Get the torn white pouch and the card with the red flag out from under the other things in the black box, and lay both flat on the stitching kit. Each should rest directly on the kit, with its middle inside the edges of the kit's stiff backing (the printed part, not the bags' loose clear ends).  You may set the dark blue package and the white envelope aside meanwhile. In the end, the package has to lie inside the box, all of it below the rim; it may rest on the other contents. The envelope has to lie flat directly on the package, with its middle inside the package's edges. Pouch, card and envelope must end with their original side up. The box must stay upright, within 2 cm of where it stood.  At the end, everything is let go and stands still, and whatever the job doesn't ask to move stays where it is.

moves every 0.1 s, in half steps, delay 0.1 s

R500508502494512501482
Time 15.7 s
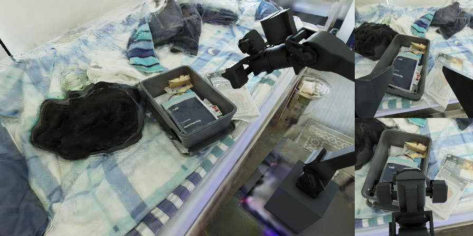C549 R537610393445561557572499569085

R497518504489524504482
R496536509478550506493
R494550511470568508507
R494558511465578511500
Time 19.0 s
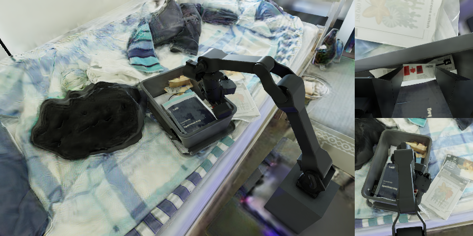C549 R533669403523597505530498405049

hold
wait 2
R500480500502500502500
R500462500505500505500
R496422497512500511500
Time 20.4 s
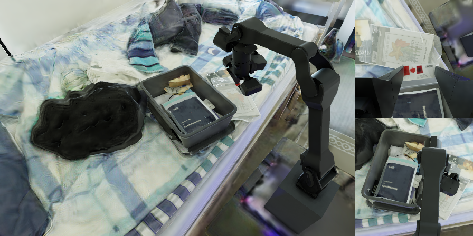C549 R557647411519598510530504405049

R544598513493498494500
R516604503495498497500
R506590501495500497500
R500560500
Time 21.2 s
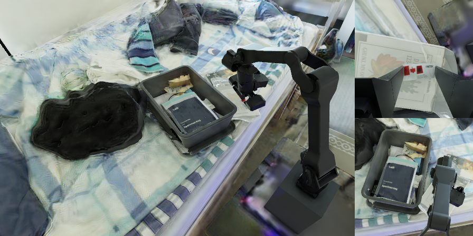C549 R565672413523597505530498405049

hold
hold
hold
R500500500500500500514
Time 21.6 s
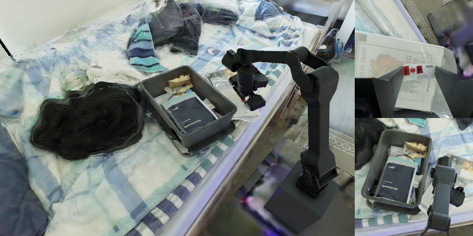C549 R565672413523597505530497405049

R500500500500500500513
R500500500500500500508
hold
hold
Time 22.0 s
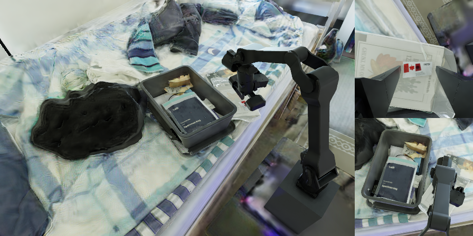C549 R565672413523597505530497405062

hold
hold
R500480500500500500524
R500460500502500500524
R500420500504500501513
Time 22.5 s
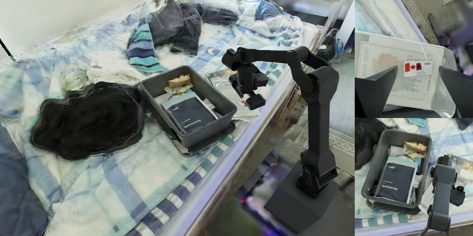C549 R565669413523597505530498405080

R498388500505500503500
R465390503511496506500
R433410500512490509500
R395452503512486509500
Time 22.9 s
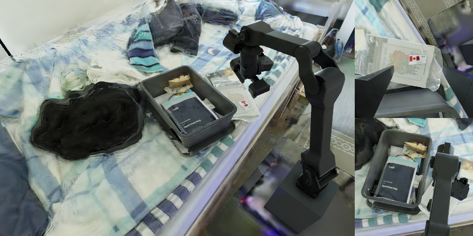C549 R561650414520597511532504405086

R378484505512484511500
R372502506512484511500
R376502505512484511500
R409530506504490503500
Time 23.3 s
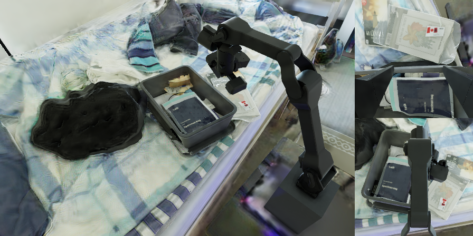C549 R536646414511597521542514410086

R437558507495492495500
R476580507488496487500
R495584505484498487500
R504564503486500489500
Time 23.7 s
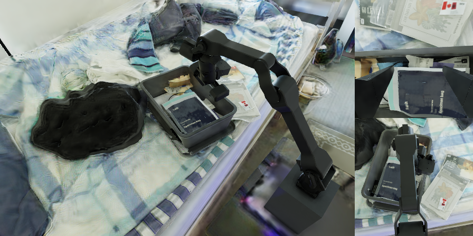C549 R526658415514597518547509412086

R504540503491500492500
R502516500
R500506500
hold
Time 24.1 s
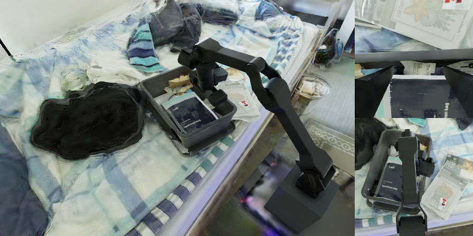C549 R526665416519597512547502412086

hold
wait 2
R500504500
R502508500
R500512498496500499500
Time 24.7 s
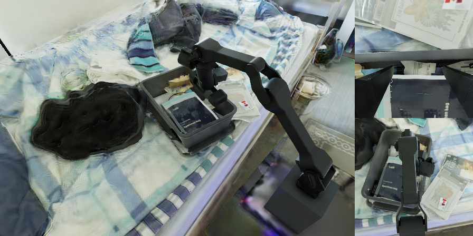C549 R526666416519597512547502412086

R500510500
R500508502
R500510500498500498500
R500510500
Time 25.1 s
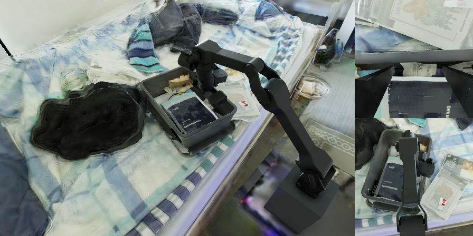C549 R526667416519598511547501412086

R500510500498500498500
R500506498
R498506500
R500508500
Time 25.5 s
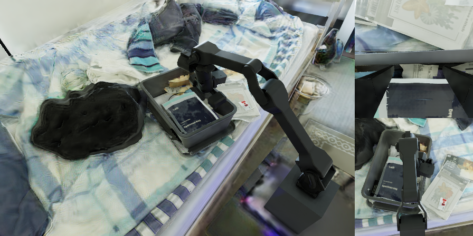C549 R526669416521597510547499412086

R500510500
R500510500
R500506500
R500506500
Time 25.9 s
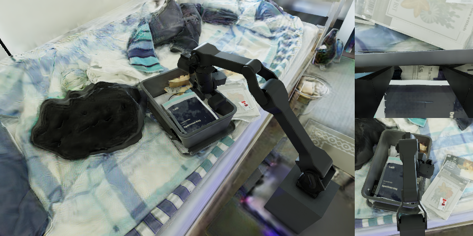C549 R527671416521597510547499412086

R500508500
R500510500
R500500500
hold
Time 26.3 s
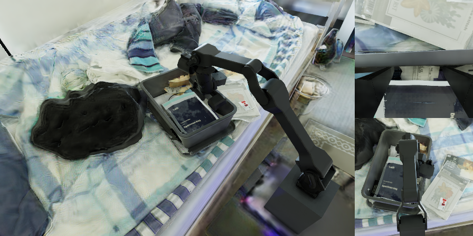C549 R527671416521597510547499412086

hold
hold
hold
hold
R500500500500500500467
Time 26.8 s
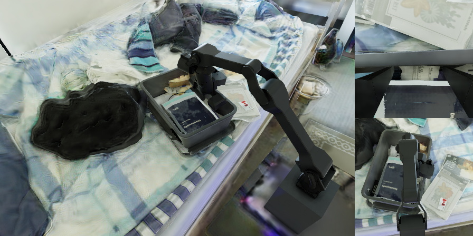C549 R527671416521597510547499412086

R500500500500500500467
R500500500500500500481
R500500500500500500494
R500500500500500500494
